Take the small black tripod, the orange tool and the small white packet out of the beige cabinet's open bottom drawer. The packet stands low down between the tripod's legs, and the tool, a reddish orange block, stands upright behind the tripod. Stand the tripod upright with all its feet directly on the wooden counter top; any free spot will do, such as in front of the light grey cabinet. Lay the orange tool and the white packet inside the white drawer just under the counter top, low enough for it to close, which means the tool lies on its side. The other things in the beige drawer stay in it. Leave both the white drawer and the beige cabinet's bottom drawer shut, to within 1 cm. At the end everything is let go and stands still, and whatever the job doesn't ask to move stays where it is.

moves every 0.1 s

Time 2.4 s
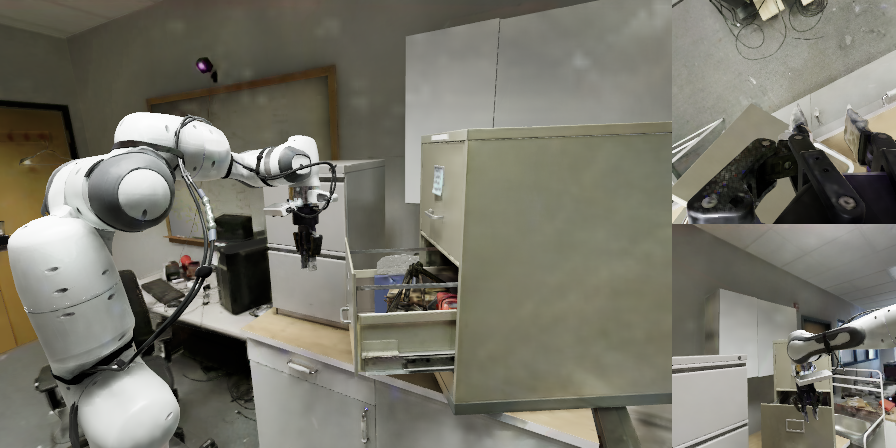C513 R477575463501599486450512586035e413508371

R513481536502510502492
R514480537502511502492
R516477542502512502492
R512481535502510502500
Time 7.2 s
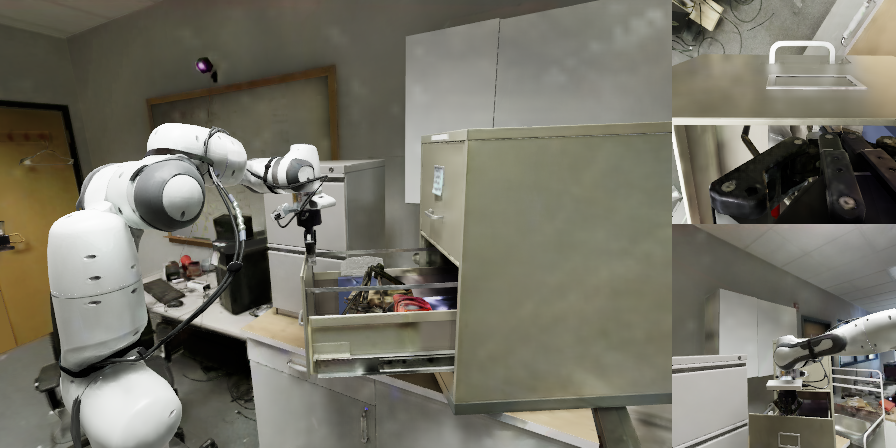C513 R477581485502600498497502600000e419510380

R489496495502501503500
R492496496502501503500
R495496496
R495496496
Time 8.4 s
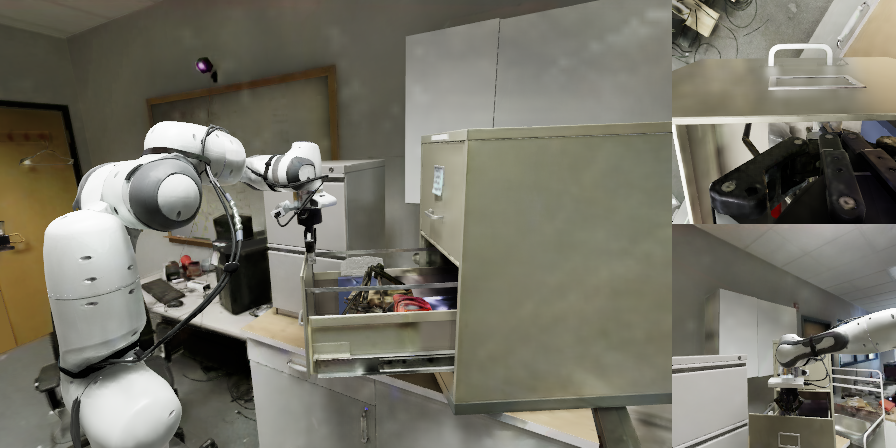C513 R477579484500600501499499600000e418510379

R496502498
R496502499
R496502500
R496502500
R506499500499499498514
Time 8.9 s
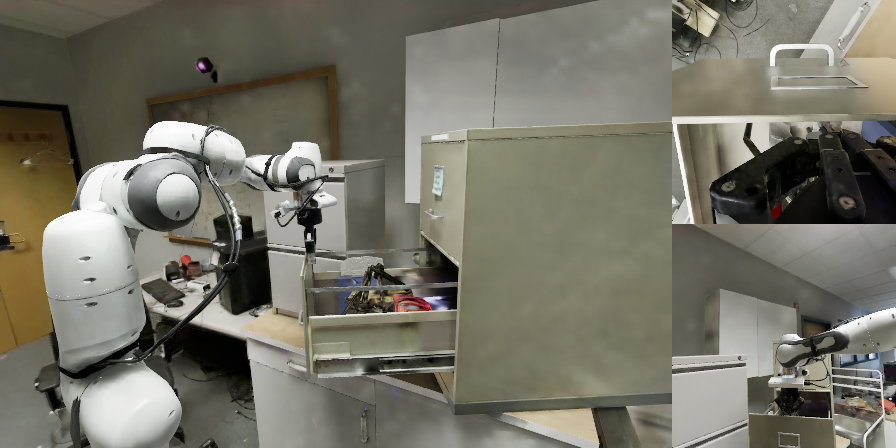C513 R477579484500600501498499600001e418510379

R517497501498498497506
R532495502497497493515
R547493505496497489506
R552492506496497487510
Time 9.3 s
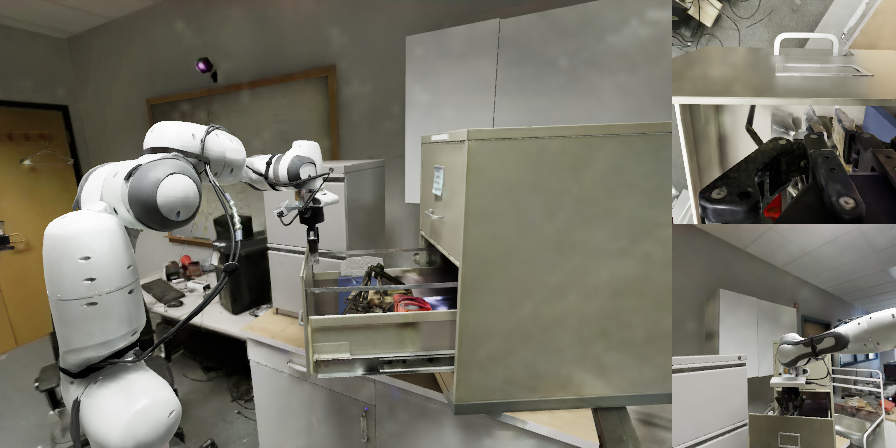C513 R481578483504600499496501600018e418510379

R559494511496497485514
R563496514496496483514
R565497517496496482514
R564498519496495482520
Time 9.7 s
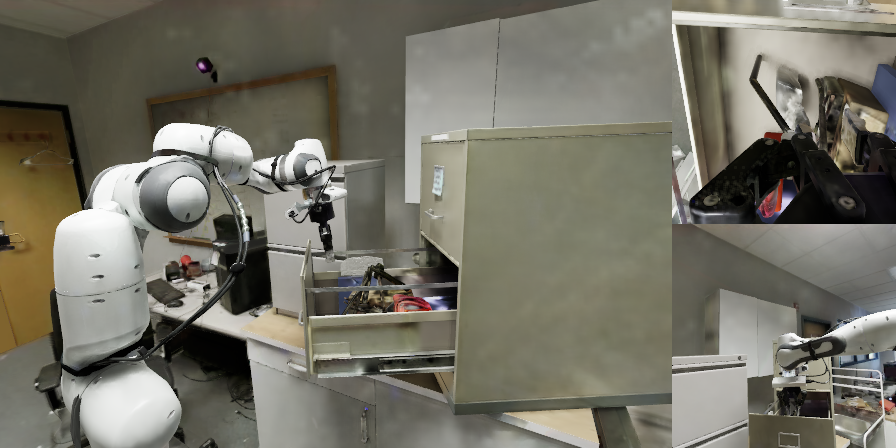C513 R493577483517599496493505600032e421511382

R560497519496496484512
R554497518497496485511
R548496517498497487500
R541496515498497489500
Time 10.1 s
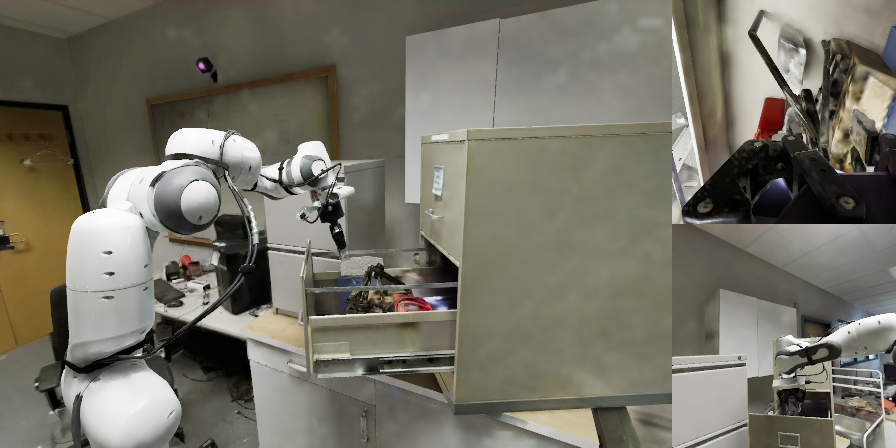C513 R503577485526596494490509599044e424513385

R537496514498497490507
R534496514499498491507
R533497513499498491506
R532497513499498491500
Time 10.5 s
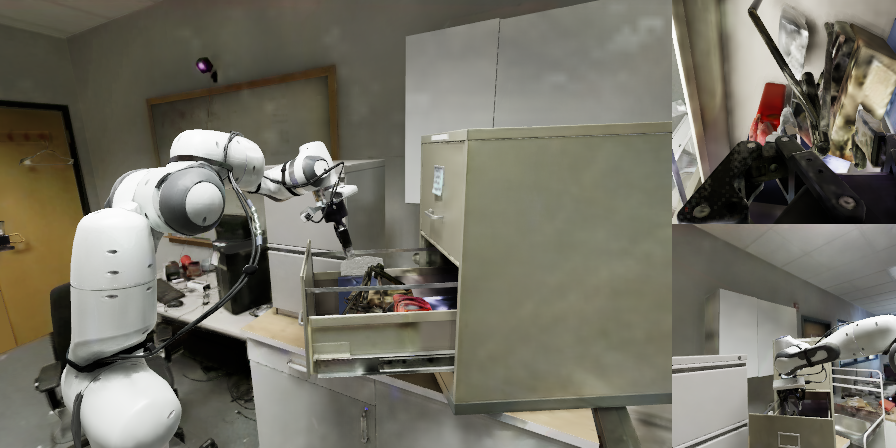C513 R507576486530595493489510599051e425513387

R531497513499498491500
R531497513499498491500
R529497513499498492500
R526498512499498493500
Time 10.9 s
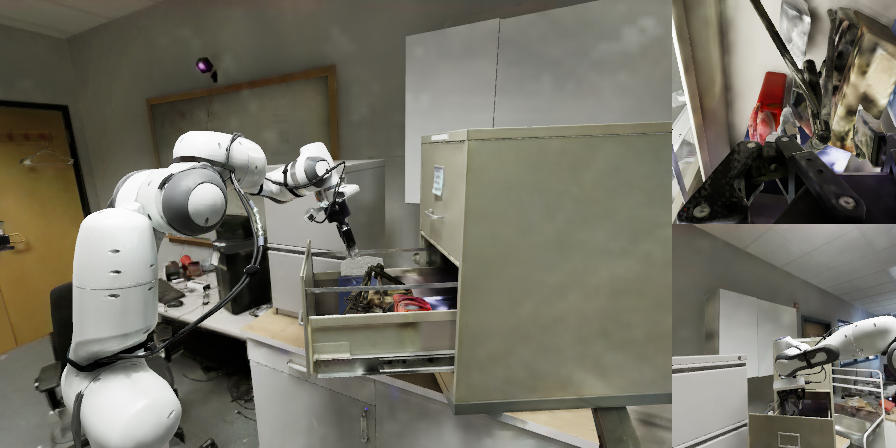C513 R510576486533594493489511599051e425514387

R524498512499499493500
R522498511499499494500
R521497511499499494500
R520497511499499494500
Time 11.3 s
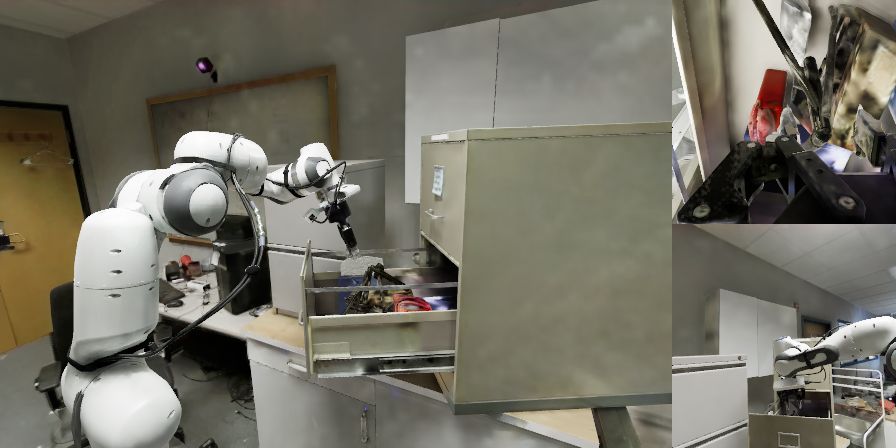C513 R511576486534594493489512599051e426514388

R520497511499499494500
R517499510500499496500
R511500508
R506499505
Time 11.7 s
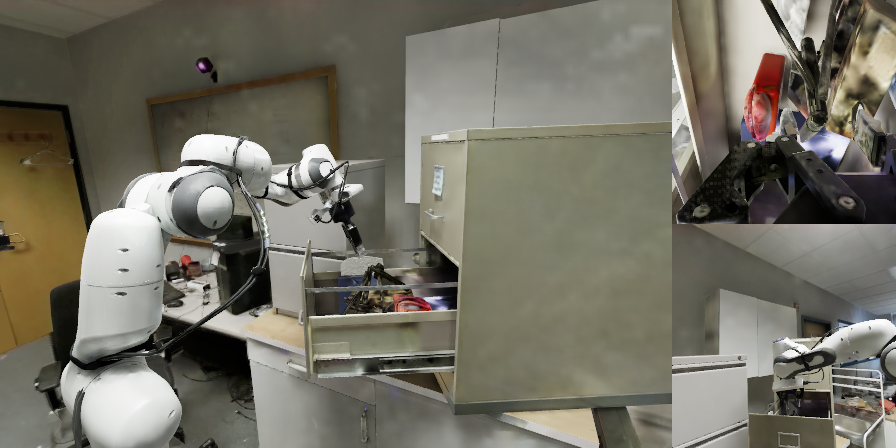C513 R516576489538592493488513598051e428516390

R502498502
R499498500
R498498498
R498499497
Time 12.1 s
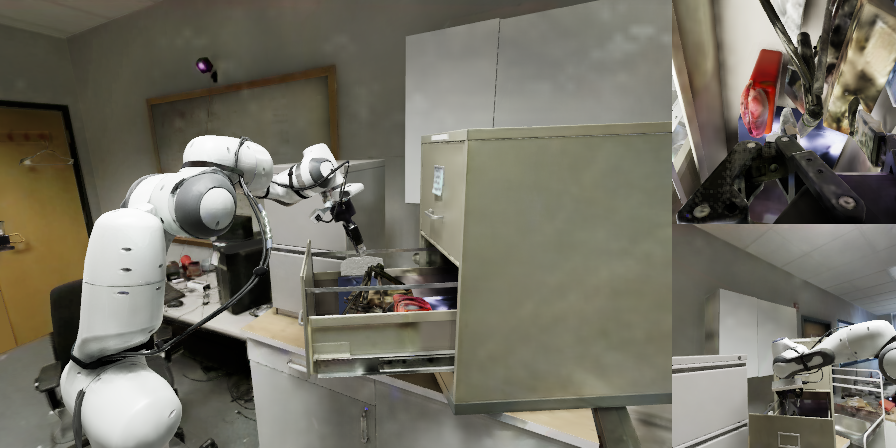C513 R516575490539592493488512599051e428516391

R498500497
R498500497
R498500497
R498500497
R498500497
R498500497
R498500497
R498500497
R498501497
R497501497
R498501498
R498501498
hold
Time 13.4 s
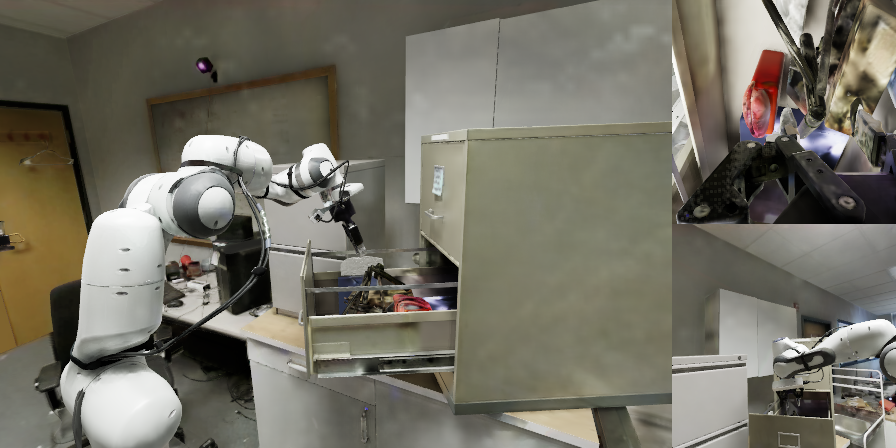C513 R516575489539592493488513598051e428516391

hold
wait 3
R504510503
R508519504
R512529505
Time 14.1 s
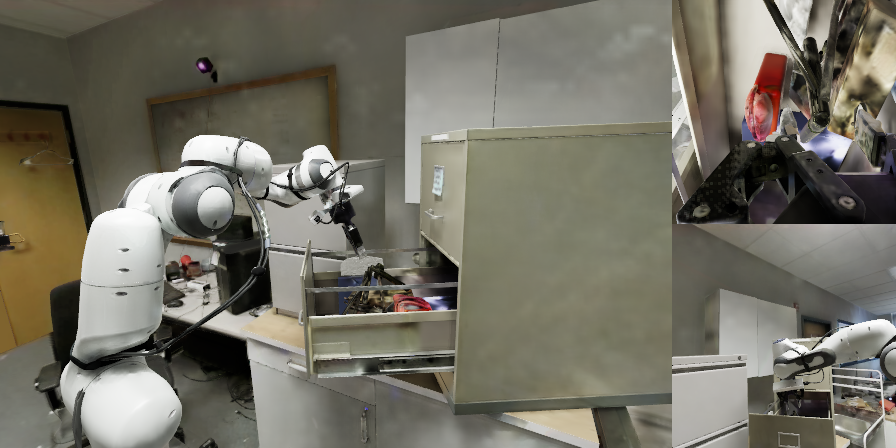C513 R516578488538592492488514598051e428516391

R517536507
R519537508
R519535507
R518529507
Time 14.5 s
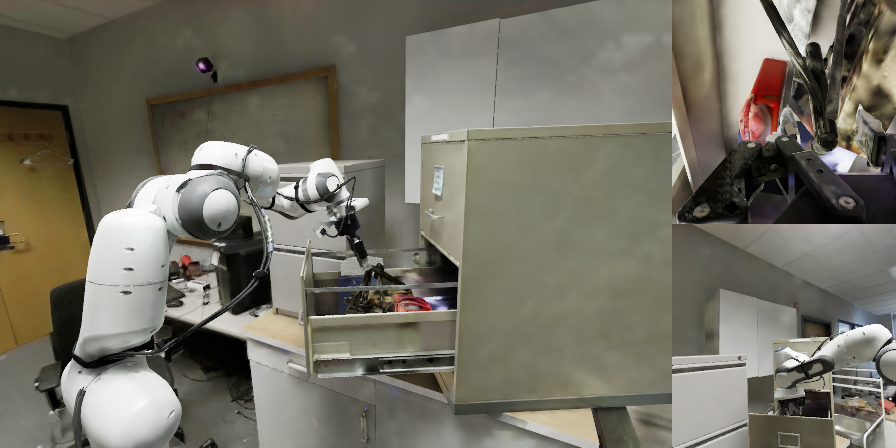C513 R519587488537593491487514598051e430517392

R516524506
R512515507
R509509507
R507504508502500498460
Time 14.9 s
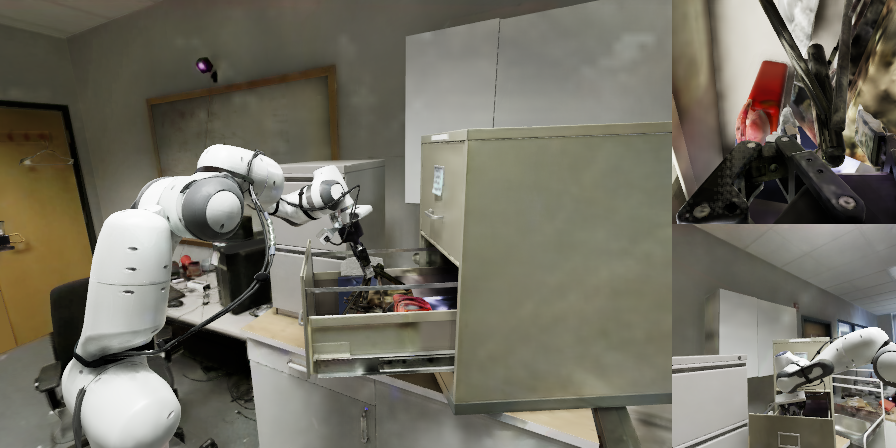C513 R521592487537593491487514598050e431518393

R507502508502500497460
R507502508502500498460
R507502507502500498462
R506503506501500498472
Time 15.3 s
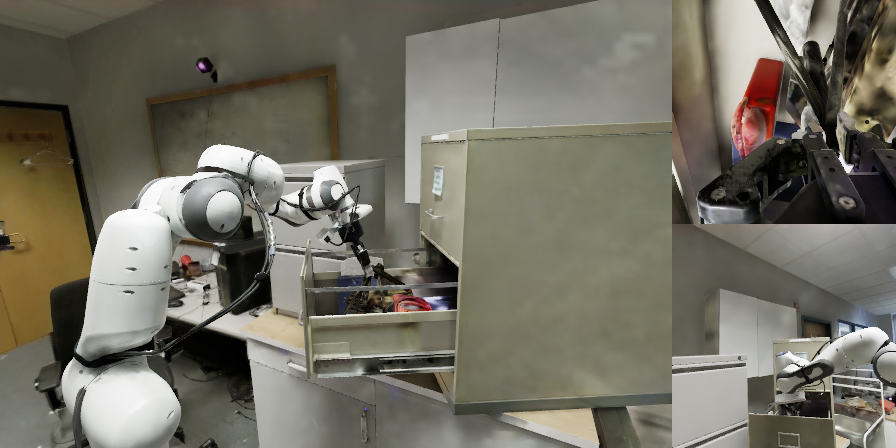C513 R522592488537592493487513598018e431518393

R505503504500501498481
R504503502500501499483
R503503502500501499484
R503503502500501499484
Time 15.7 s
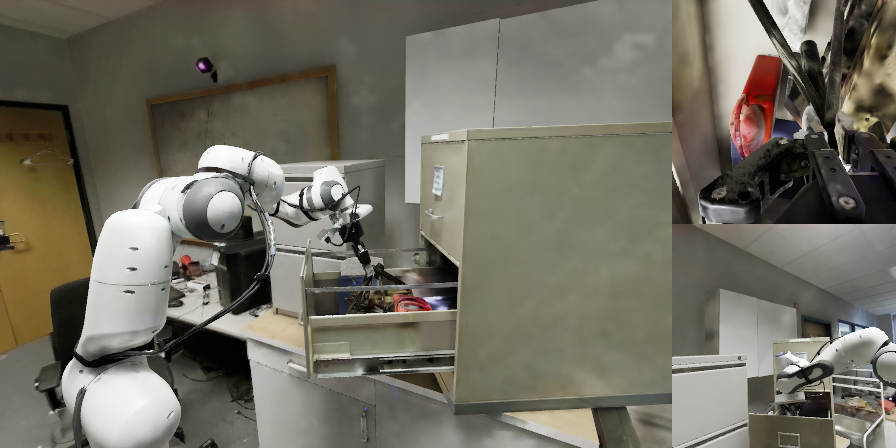C513 R522592489538592493487513598017e431518393

R503503502
R502503501
R502503501
R502503501
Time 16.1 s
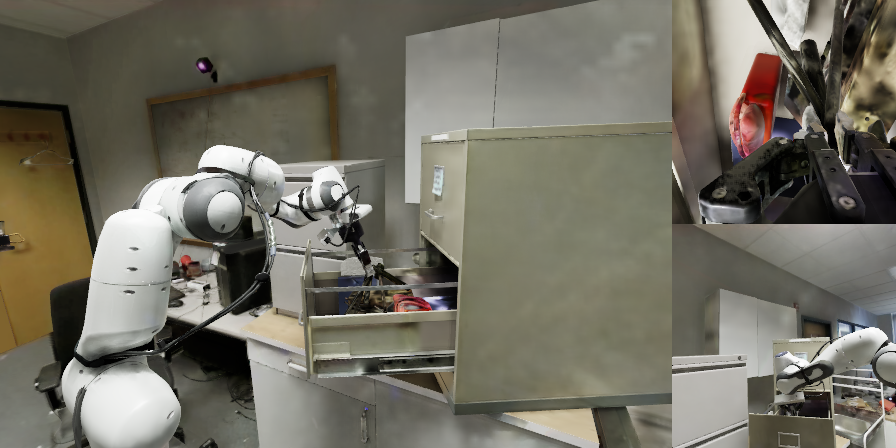C513 R522592489539592493488513598017e431518393

R502491501
R502479501
R500461500
R498444499
R494425498
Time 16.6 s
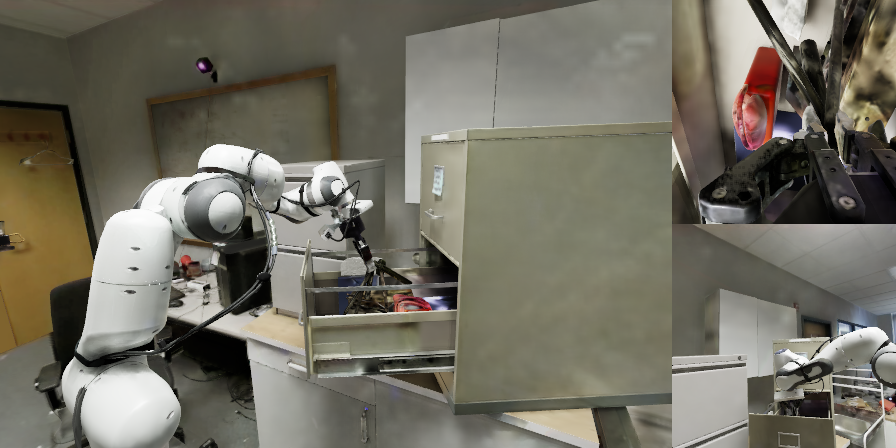C513 R524586489540591493490513599017e431518393

R490413497
R489430497500497502490
R487437497500497502490
R486445497500497503490
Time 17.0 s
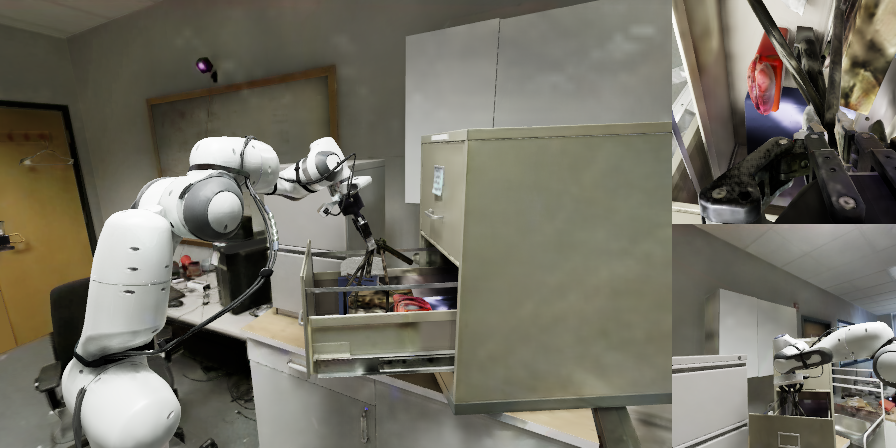C513 R524569489541591492491513599017e431518393

R487459498499497503490
R487470499499497504490
R488480500500496504490
R488486501500496504490
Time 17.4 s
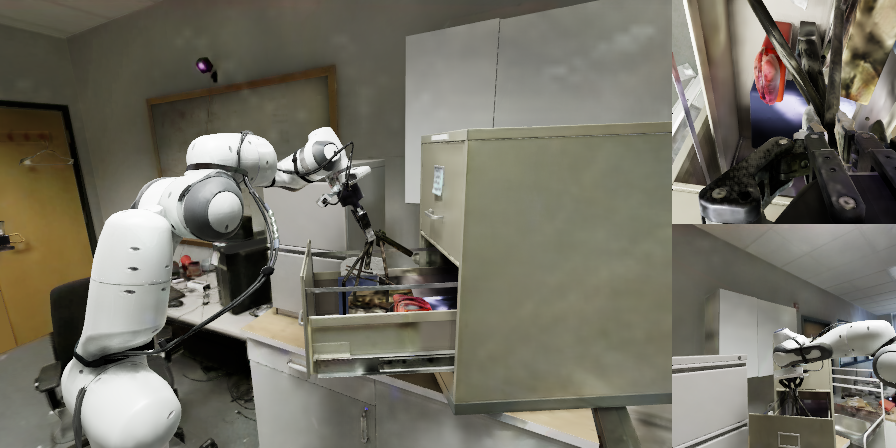C513 R523563488541591492491513599017e431518394

R489487501500496504490
R489487501500497504490
R490487500500497503490
R493490500
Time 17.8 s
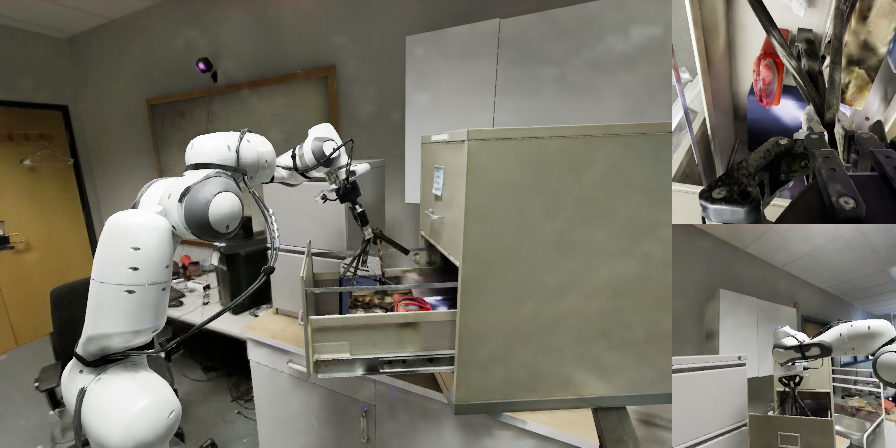C513 R521561489539592493488513598017e431518394

R497495499
R499499498
R500501498
R501501498
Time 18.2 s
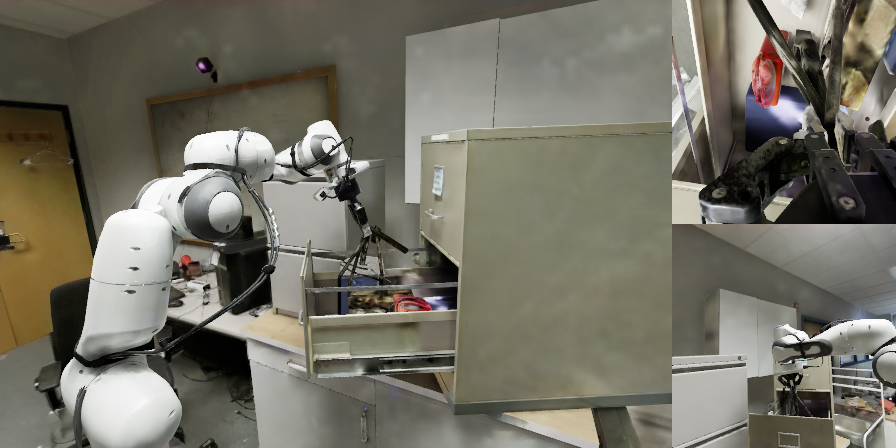C513 R520560489538592493487513598017e430518394

hold
hold
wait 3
R496488499501499499490
R493476499502497498490
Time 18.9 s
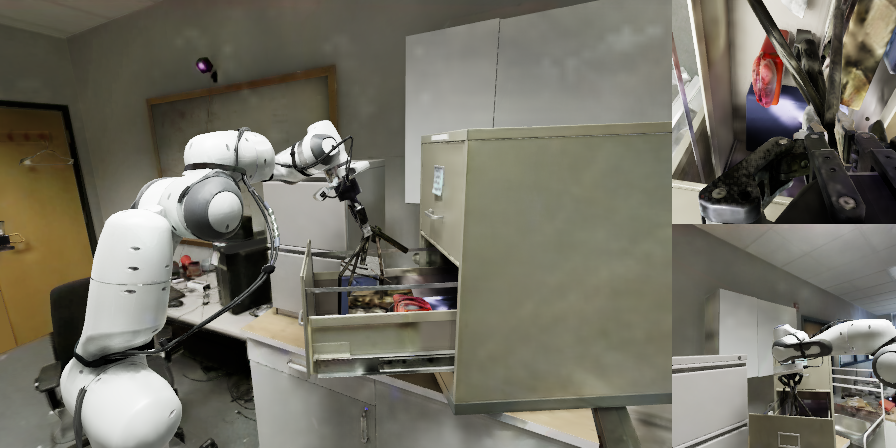C513 R520559489539592493487513598017e430518393

R485458503503491497490
R478444506503485495490
R471439510503479494490
R467440513502476494490
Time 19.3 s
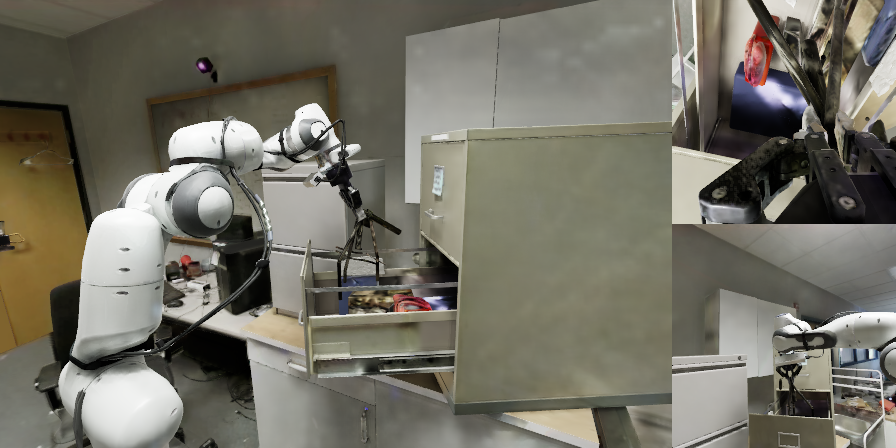C513 R516547491542591500476511596017e427516391

R465444515501474494490
R467448517501473493490
R468452519501472493490
R469453521501472493490
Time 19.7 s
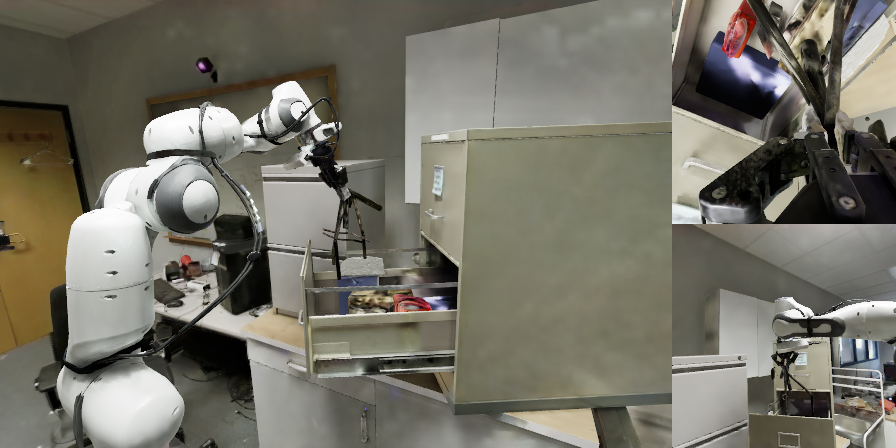C513 R503529495546588514449513585017e422512386

R468455523502472492490
R468457524502472492490
R466459525502472492490
R466461525502472493490
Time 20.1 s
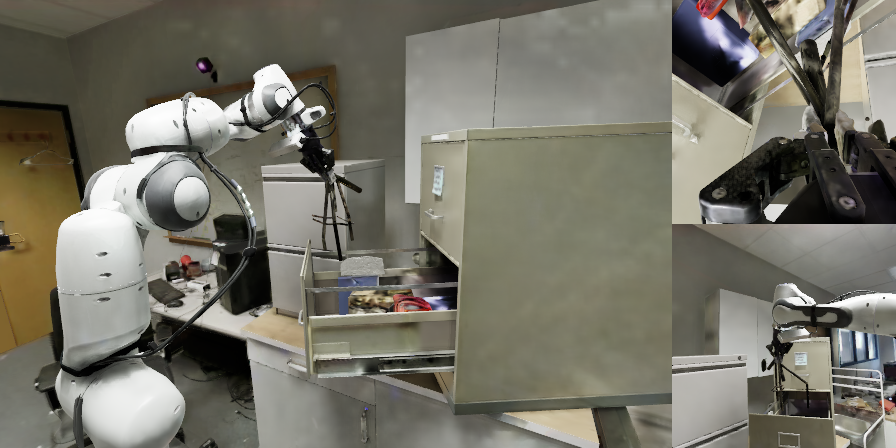C513 R494519500545586525430517570017e419511384

R465463526502472493490
R465465527503472493490
R465469528503472493490
R465473529503471493490
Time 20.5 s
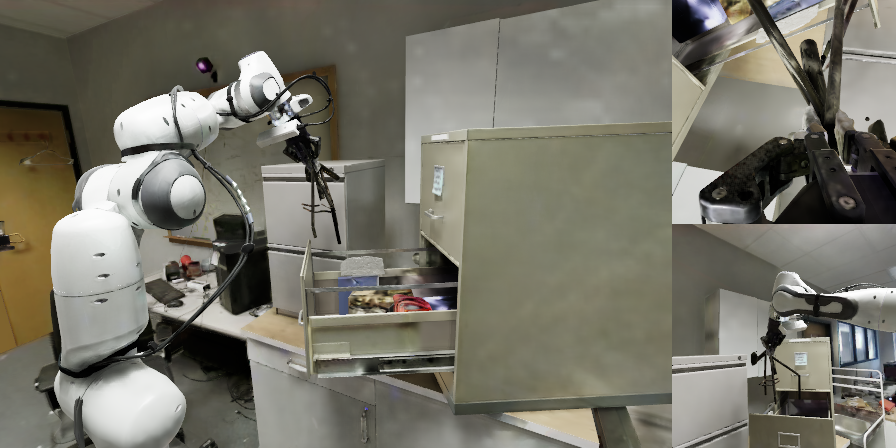C513 R481509507540583539413521544017e416511383

R464479531502471493490
R464484533502472494490
R464491535503472494490
R465496538503473494490
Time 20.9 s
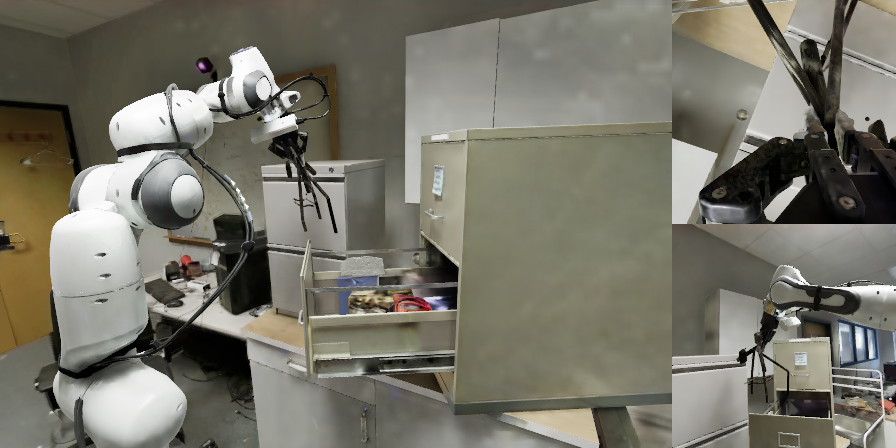C513 R470506513532582548405525520017e415510383

R477499531503480495490
R479506531503481496490
R478511533503480496490
R481510530503483497490
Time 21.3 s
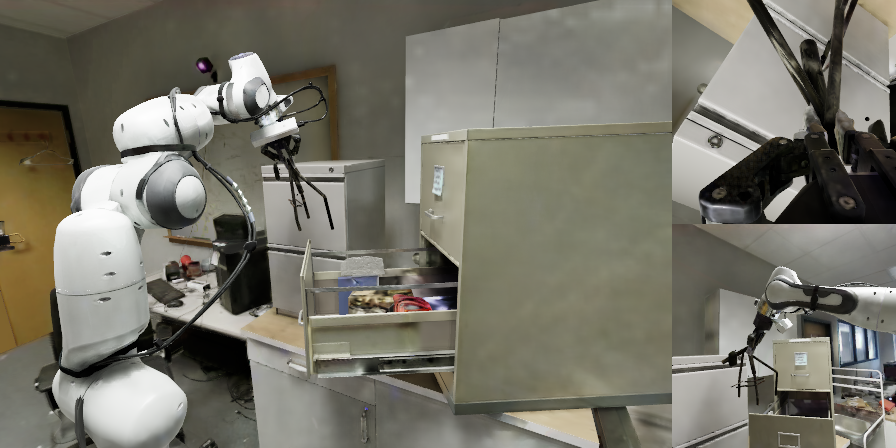C513 R460508522522581554404528497017e415511384

R479516530502483497490
R477520531502482497490
R477522531502482497490
R478527531502483498490
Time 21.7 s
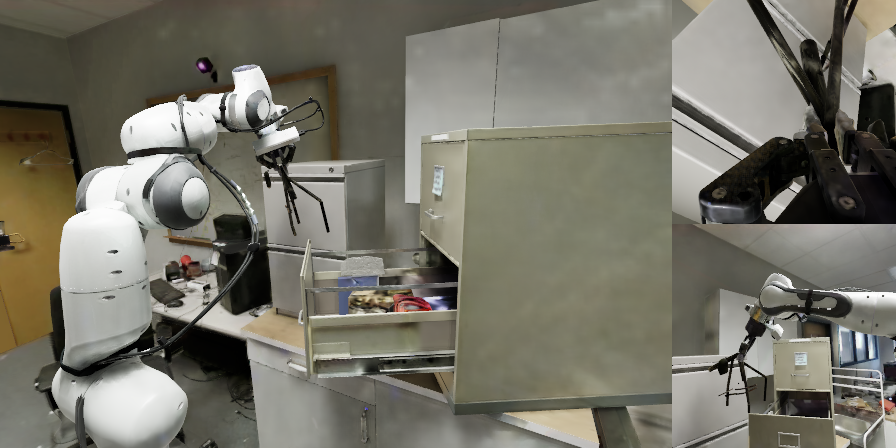C513 R453515529513582556407529479017e416512387

R480531530502484498490
R480534530501485499490
R486526524502489499490
R487527523502490499490
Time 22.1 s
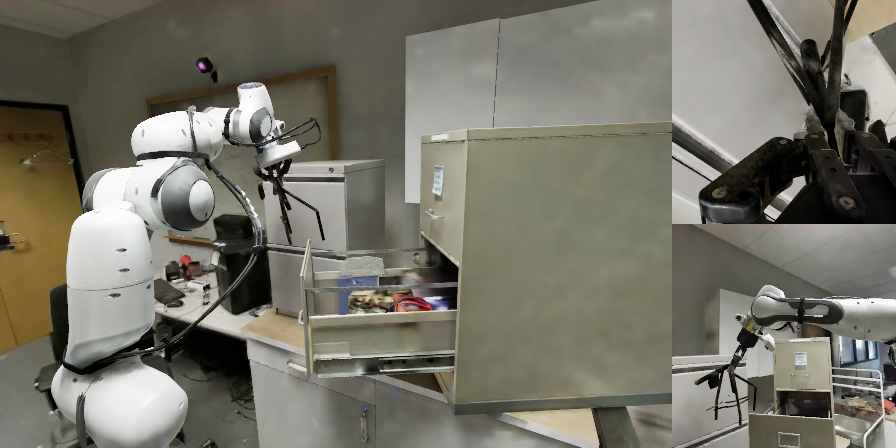C513 R447525535505583556411529465017e417513389

R488530522502490499490
R487535522501490499490
R490529519501492500490
R490531520501493500490
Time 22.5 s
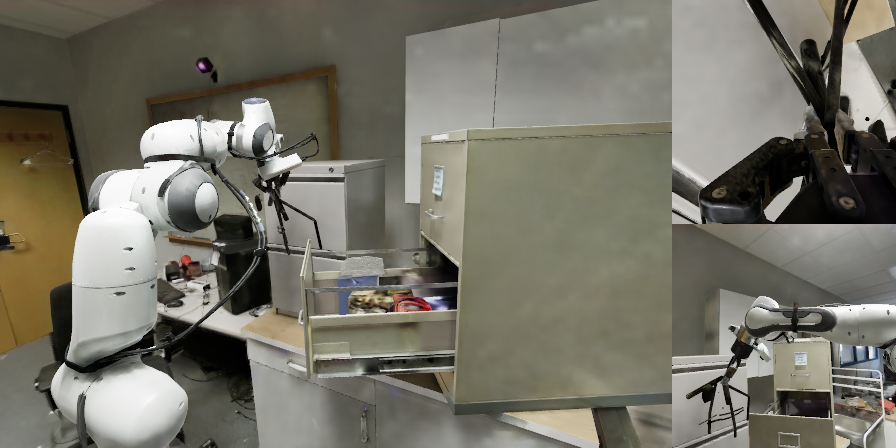C513 R443535539501584554414528457017e417514391

R490532520501493500490
R489536521501492500490
R491529519502494501490
R491531519502494501490
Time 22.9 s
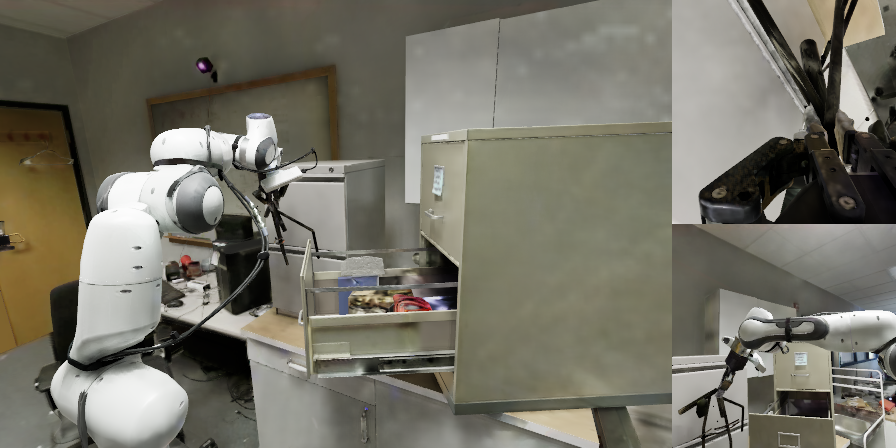C513 R440547543496586551418527449017e418516395

R491533518501495501490
R490537519501494501490
R492530517501495501490
R492532518501496501490
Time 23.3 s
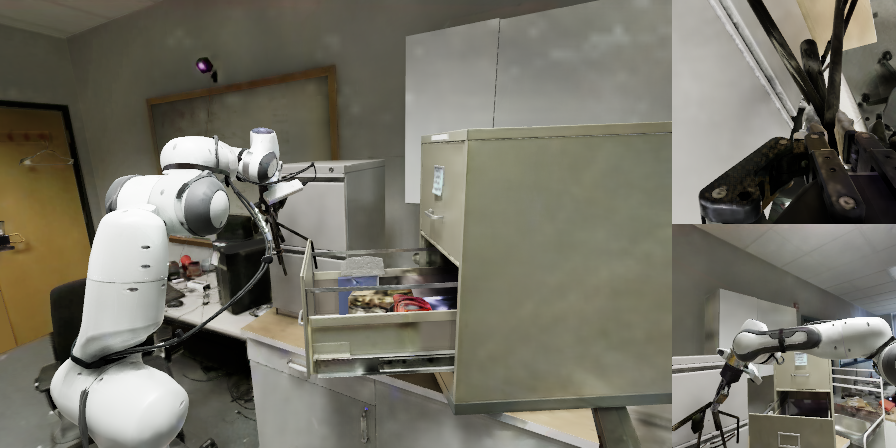C513 R438558546493587548421524444017e420518398

R492533518501496501490
R491538518501496501490
R493530516502497501490
R493532516501497501490
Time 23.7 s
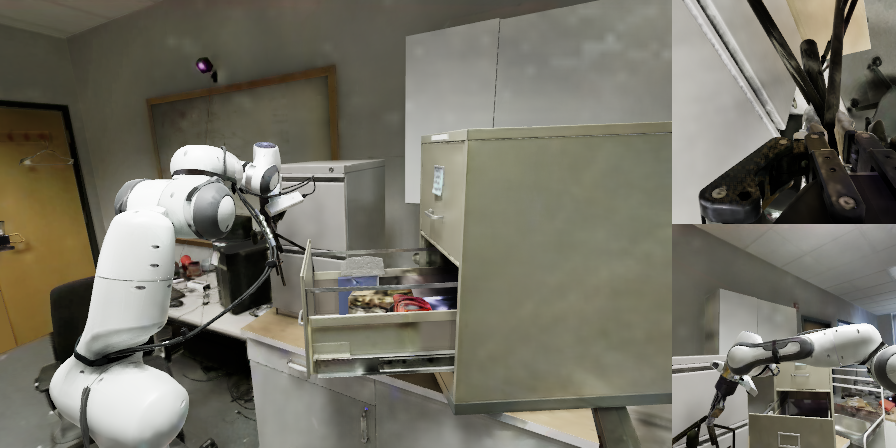C513 R435568549490589545423522440017e421520402

R494534516501497501490
R493538516500497501490
R494531515
R494533516501498501490
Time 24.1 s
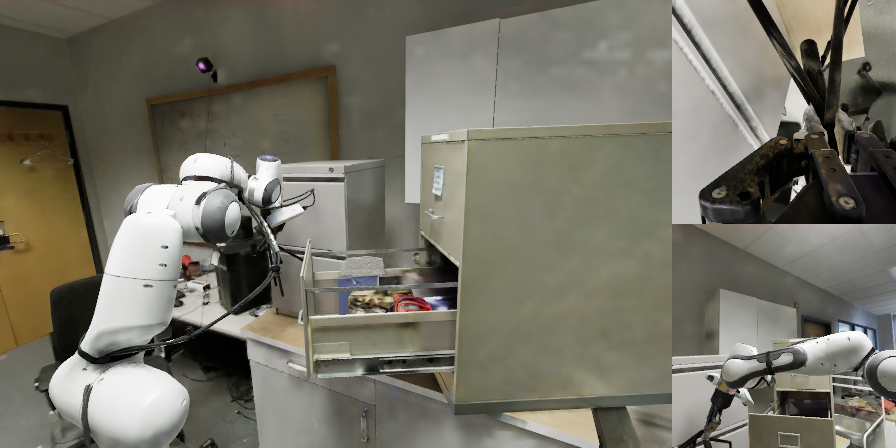C513 R433581552487590542425519437017e422523407

R495534516500498501490
R495539516500498501490
R497531515
R497532516501499501490
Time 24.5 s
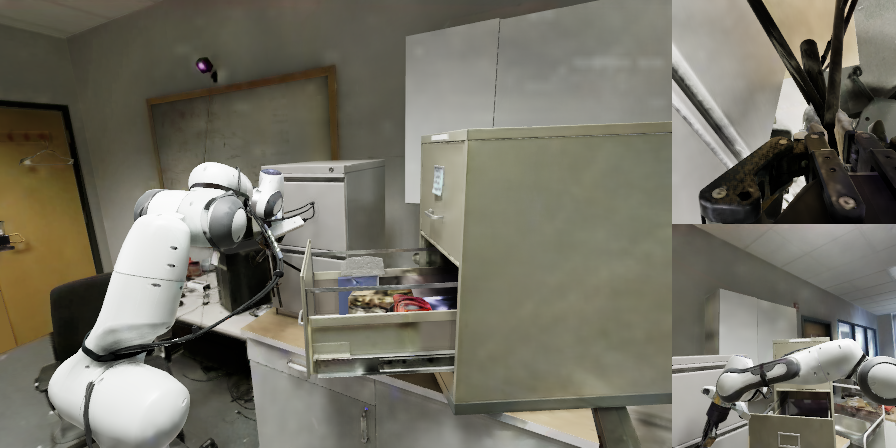C513 R431593554484591538426515434017e424527411

R497534517500499500490
R496537518499499500490
R497529518
R498531519501499500490
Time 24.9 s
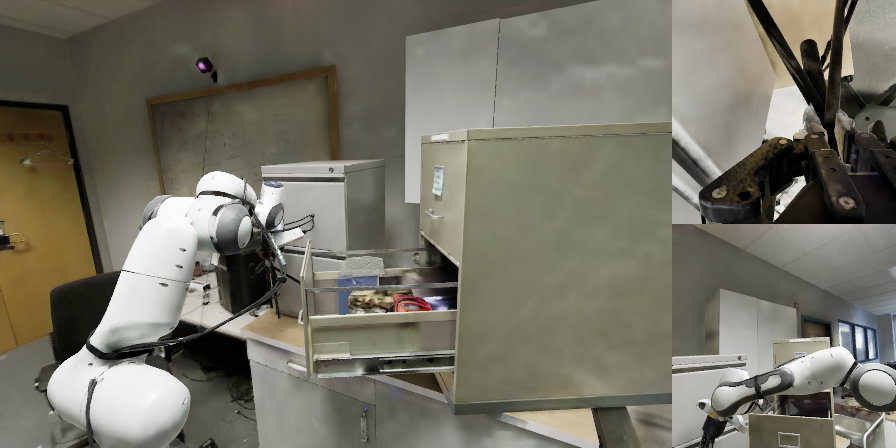C513 R429605555482592534427511432017e425531415

R500534518
R501536517502500499490
R502529516
R502525513
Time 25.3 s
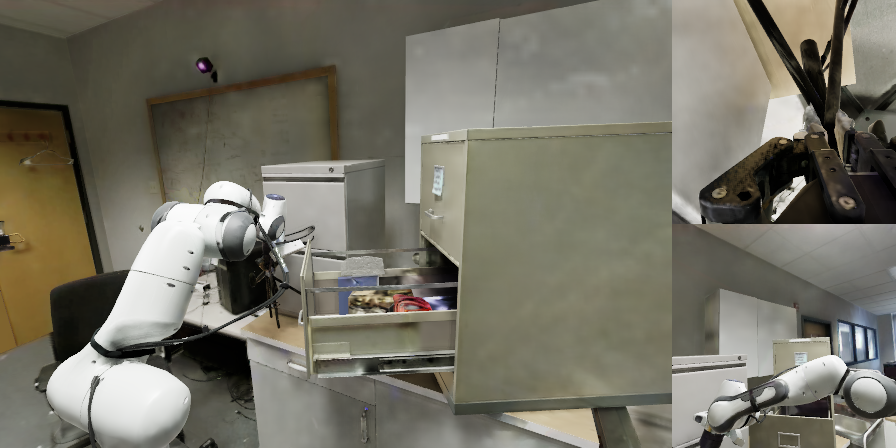C513 R428615557481592533428510432017e426535419

R503520512
R504516510503500498490
R504514509503500498490
R504509508503500498490
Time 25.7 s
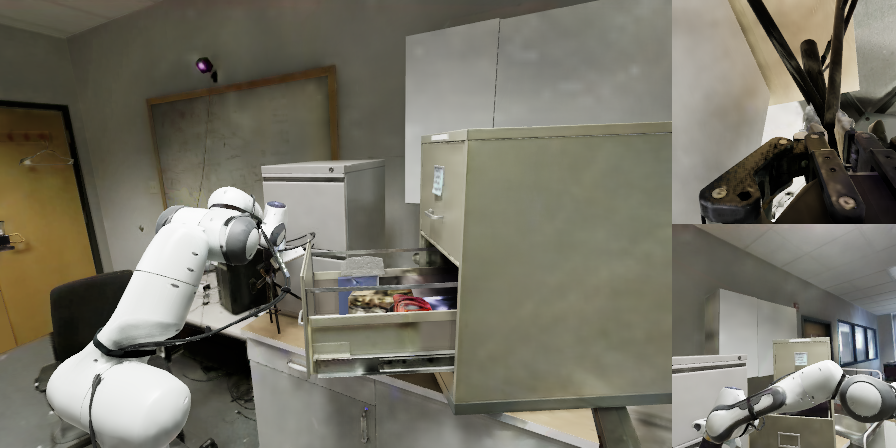C513 R428623558481592533428509431017e427538421

R504507507503501498490
R504506507503501498490
R504506506503501498490
R504504506503501498490
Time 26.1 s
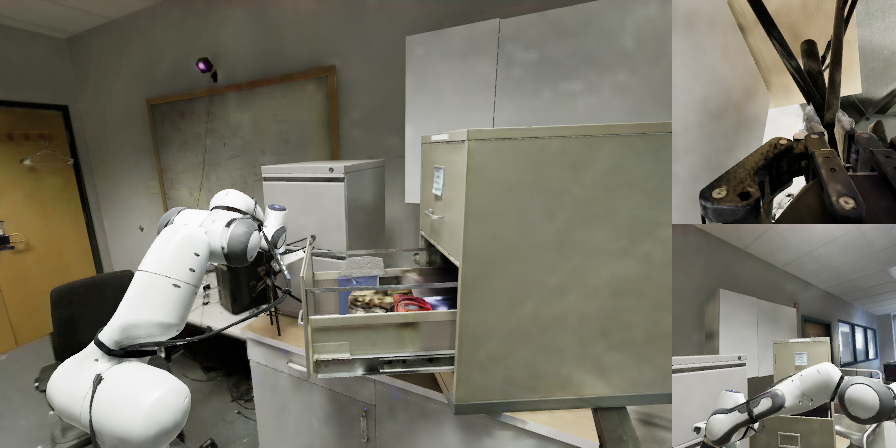C513 R428625559481592533428509432017e427539422

R503505505502501498490
R503506505502501498490
R503507505502500498490
R503507505502500498490
R503507505502501498490
R503507505502501498490
R503507505502501498490
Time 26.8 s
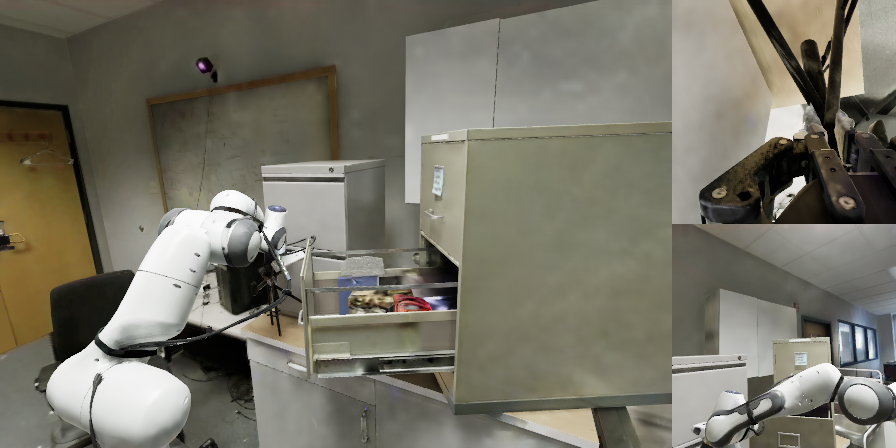C513 R429626559481592534428510432017e427540422

R502507503
R502507502
R501507501
R500506500
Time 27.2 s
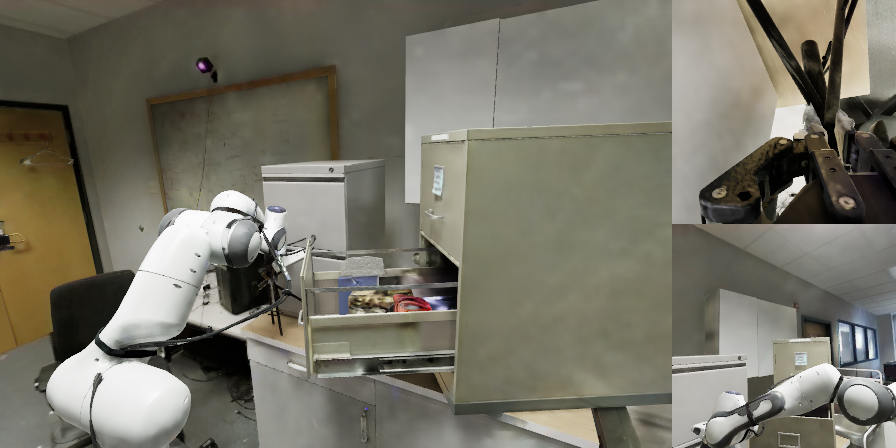C513 R429626560482592535428512432017e427540422

R499506499
R499506499
R499506499500501500532
R499506499500501500532
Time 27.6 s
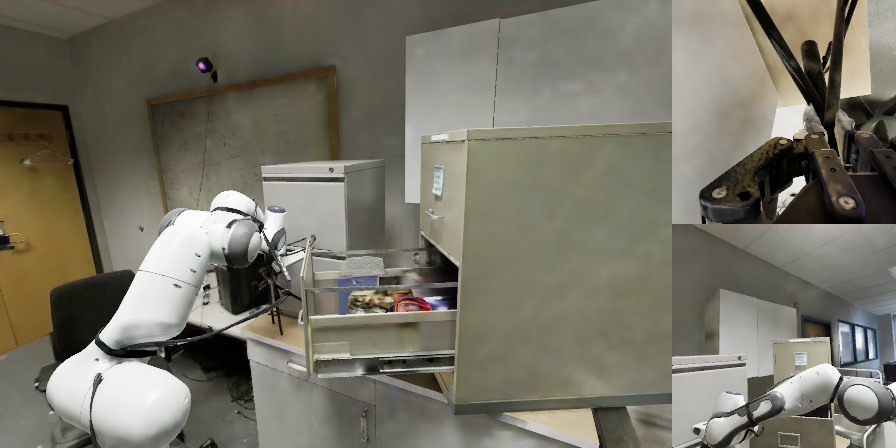C513 R429627560483592535428513432021e427540422

R499506498499501500532
R499502499500501501522
R499495500500501501513
R500492500
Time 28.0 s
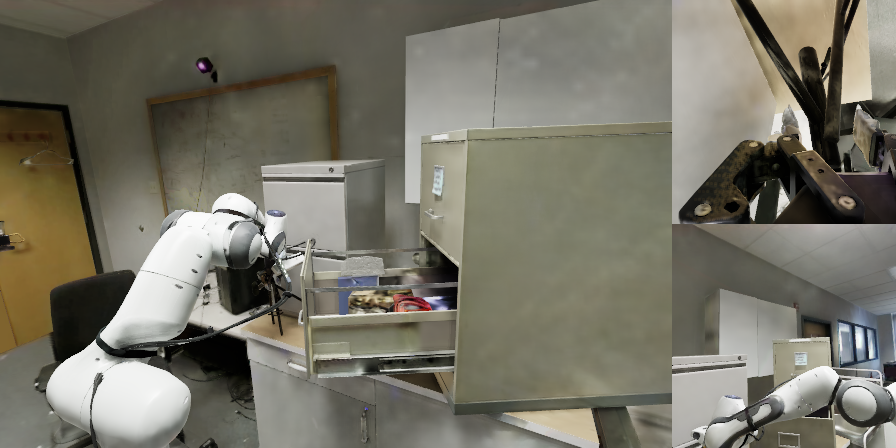C513 R429630560483592535428512432049e427541423

R500492499
R501492499
R502493499
R502496498
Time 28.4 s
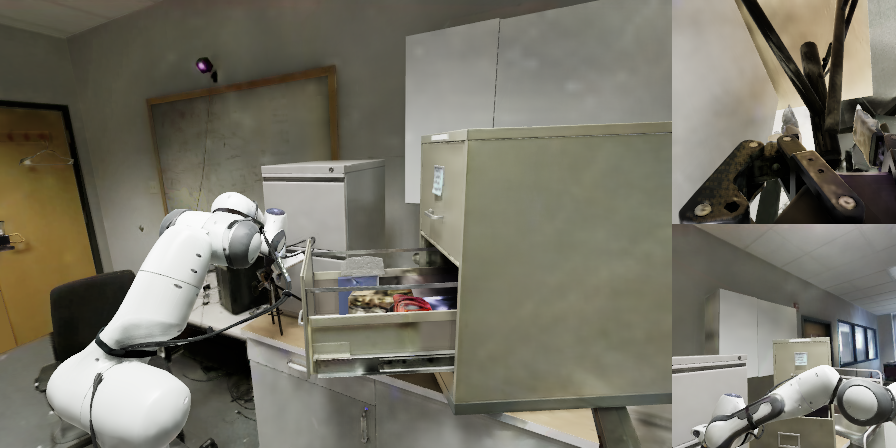C513 R429628560483592536427513433049e427540423

R501499498
R500501497
R499502497
R500490493
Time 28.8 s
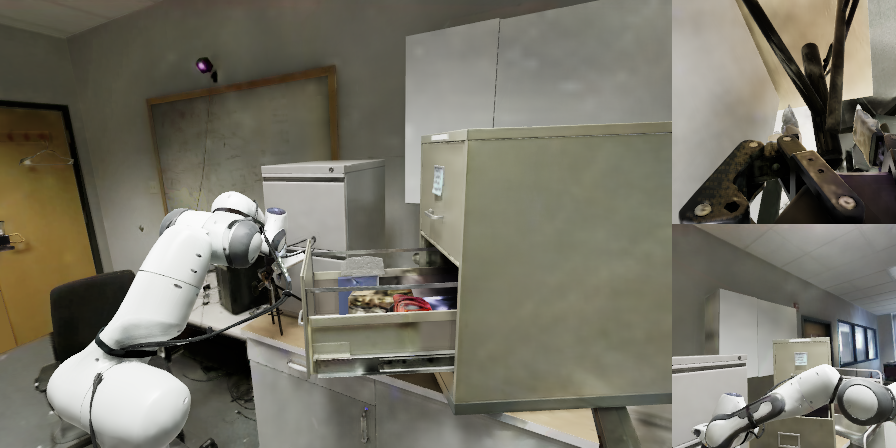C513 R429627560483592536427513433049e428540422

R503478490
R502465478498499497500
R500456466497499493500
R491467455494500487500
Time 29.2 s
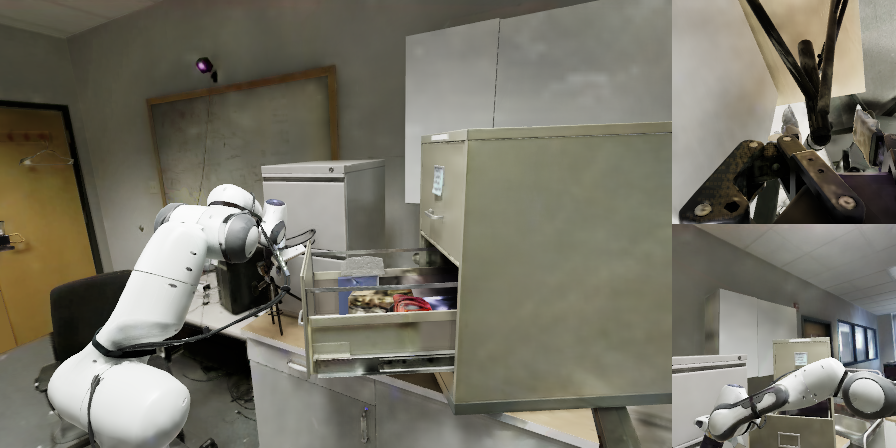C513 R430618556485593534428513432049e426535418

R485482448492500481500
R485496454493501482500
R487509455493501480500
R492517455492501478500
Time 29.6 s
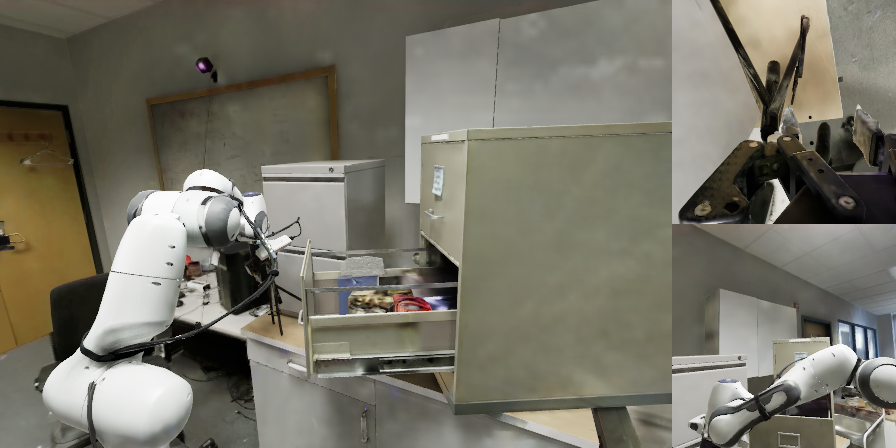C513 R424616545501596527431520430049e419526412

R500527458491501476500
R504534461491501475500
R506527472494500481500
R508529477495500482500
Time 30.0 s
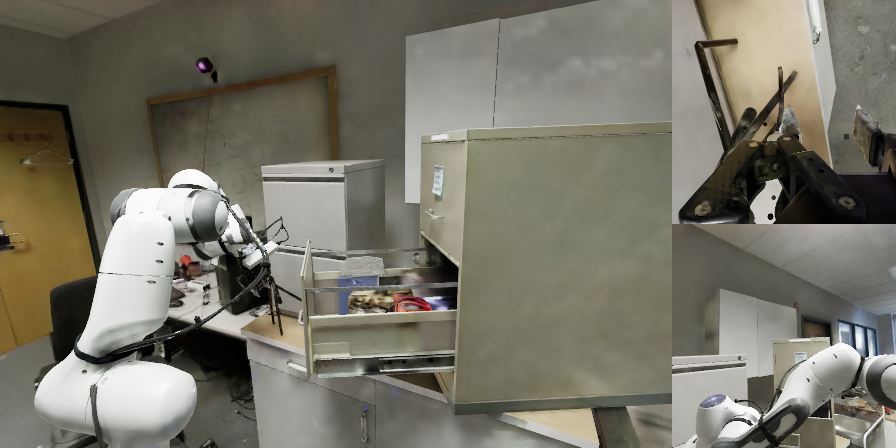C513 R424625534523596518437528428049e413524410

R511531478495500482500
R510527482495500484500
R508532483495500483495
R507536484495500481494
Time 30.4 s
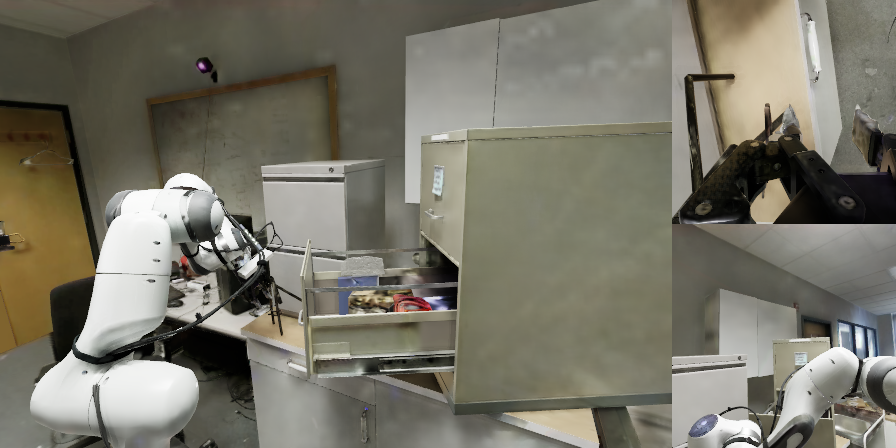C513 R427632528537592512441533426047e411525411

R506534487496500483500
R504538488498500483500
R505540488499500483500
R506541488500500482500
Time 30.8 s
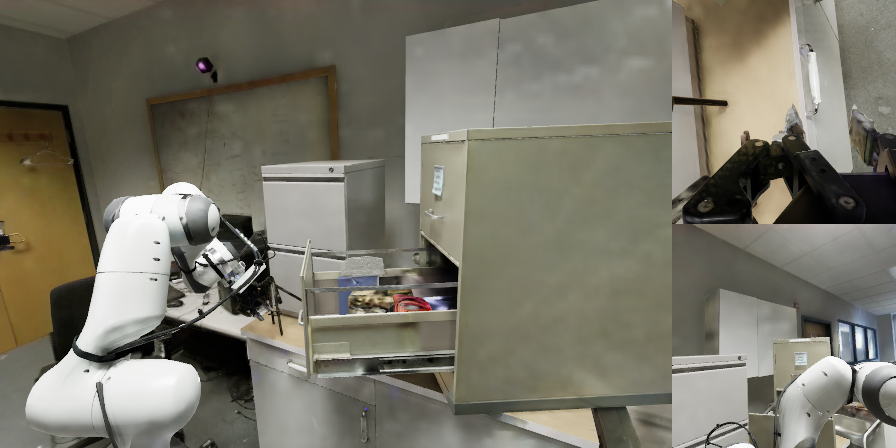C513 R429642523552585508447540425043e407528415

R504544488503500482500
R502546489506500483500
R500546489508499483500
R498547490512499485500
